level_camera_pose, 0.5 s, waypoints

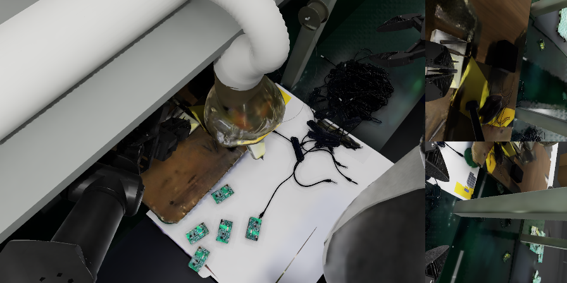R 411 625 548, -74 59 32, 39 -1 92, 92. L -75 742 375, 41 63 66, 85 -1 -52, 5. Camera 855, 0 92 40, 100 0 0
R603656387426559532539499592092 L481686344541563566585499448005

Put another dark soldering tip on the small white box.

L482685344540563567586500449018
